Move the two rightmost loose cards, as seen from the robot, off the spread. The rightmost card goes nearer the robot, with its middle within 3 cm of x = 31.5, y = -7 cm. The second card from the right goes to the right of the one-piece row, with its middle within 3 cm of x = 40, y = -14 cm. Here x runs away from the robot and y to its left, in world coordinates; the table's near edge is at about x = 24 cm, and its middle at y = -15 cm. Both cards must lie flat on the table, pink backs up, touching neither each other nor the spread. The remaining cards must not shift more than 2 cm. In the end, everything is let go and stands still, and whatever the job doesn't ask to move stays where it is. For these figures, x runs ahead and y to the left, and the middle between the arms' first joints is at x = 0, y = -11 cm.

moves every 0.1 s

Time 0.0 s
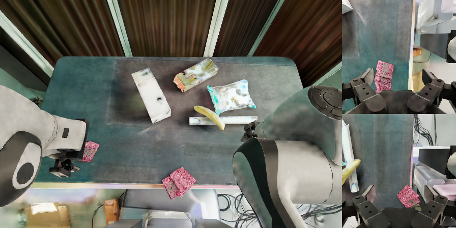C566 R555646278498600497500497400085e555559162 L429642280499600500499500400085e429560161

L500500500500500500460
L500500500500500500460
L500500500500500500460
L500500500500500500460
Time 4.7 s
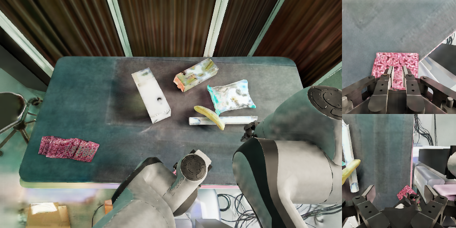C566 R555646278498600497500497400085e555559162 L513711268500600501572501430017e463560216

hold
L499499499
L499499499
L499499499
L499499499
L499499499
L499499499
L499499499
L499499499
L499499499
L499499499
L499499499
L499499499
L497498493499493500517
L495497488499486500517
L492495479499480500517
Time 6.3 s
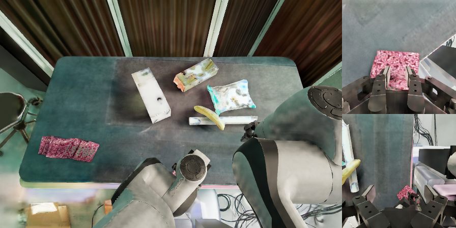C566 R555646278498600497500497400085e555559162 L512712267499600500577500436031e462560215

L490493472499478500506
L489491467500477499500
L488490466500477499500
L487491466501478499500
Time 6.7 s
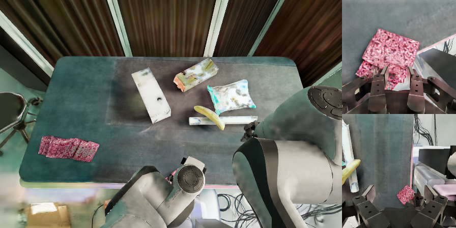C566 R555646278498600497500497400085e555559162 L509711258499600499590500457034e459558212

L486492467501478499500
L486494469501478499500
L486495469501478499500
L486498470501479499500
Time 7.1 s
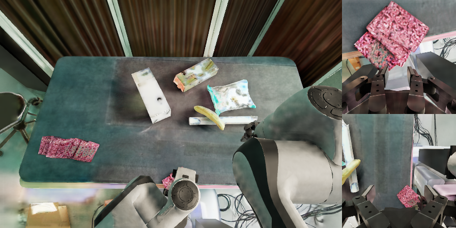C566 R555646278498600497500497400085e555559162 L506711248499600499598500481034e455556209

L486499470501479499500
L489502475501479500500
L491503480501479500500
L496507488501486499500
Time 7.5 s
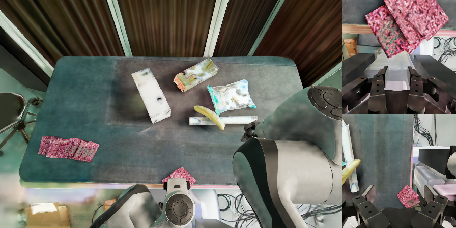C566 R555646278498600497500497400085e555559162 L502712241499600499600501504034e453555208

L499510494501493499500
L500512497500497499500
L500513500
L499515503
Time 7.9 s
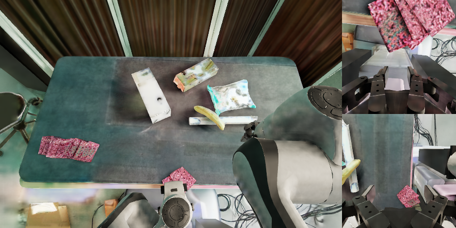C566 R555646278498600497500497400085e555559162 L502714239501600498600499510034e455556207

L499516505
L500516506
L502517506502502502500
L504516506
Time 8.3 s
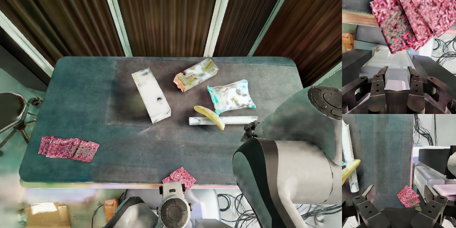C566 R555646278498600497500497400085e555559162 L501716239501600498599499510034e458557207

L505513506
L505510505
L505508505
L505506505
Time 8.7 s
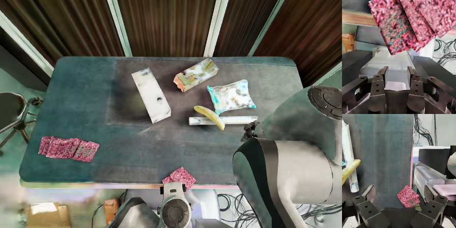C566 R555646278498600497500497400085e555559162 L501718239500600499600500510034e461558208

L504506505
L504506504
L502505503
L501503502
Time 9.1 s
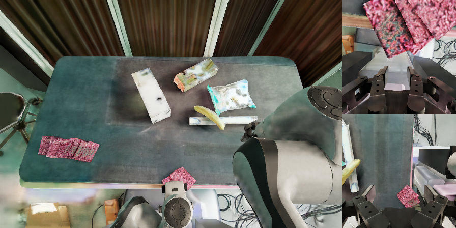C566 R555646278498600497500497400085e555559162 L502719240500600500600500508034e463559208

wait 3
L500498499
L500498499
L500498499
L500498499
L500498499
L500498499
L500498499
L500498499
L500498499
L500498499
L500498499
L500498499
L500498499
L499498499
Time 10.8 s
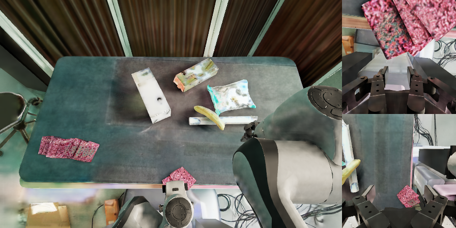C566 R555646278498600497500497400085e555559162 L502720240500600500600500508034e464559208

L499499499
L498499499
L498500499
L498500499
hold
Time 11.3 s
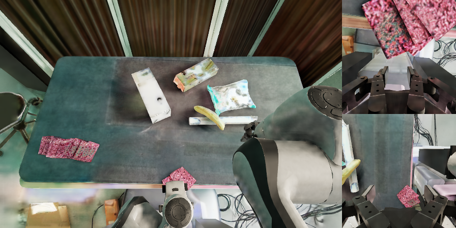C566 R555646278498600497500497400085e555559162 L502719240500600500600500508034e463559208

hold
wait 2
L502500502500493500500
L504500504500486500500
L505500507500484500500
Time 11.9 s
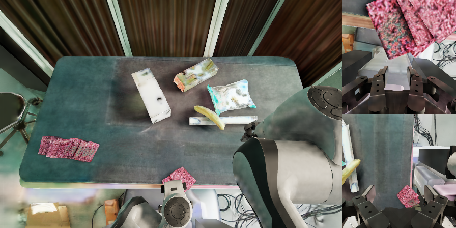C566 R555646278498600497500497400085e555559162 L502719241500600500599500514034e463559208

L507500508500485500500
L507501510499489500500
L507502510499493500500
L506502511499495501500
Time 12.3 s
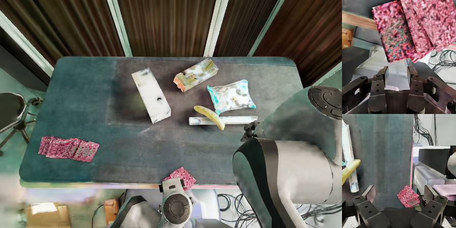C566 R555646278498600497500497400085e555559162 L502719243501600500597499523034e463559209

L505503512499497501500
L504503511499497501500
L504504510
L503505511
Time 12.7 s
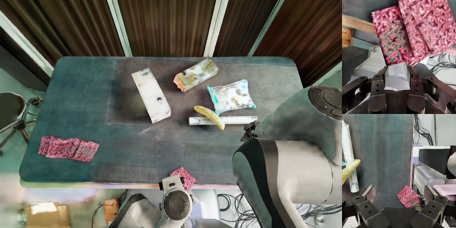C566 R555646278498600497500497400085e555559162 L503718245501600500597499525034e463559209

L503505511
L503505511
L503506509
L503506508
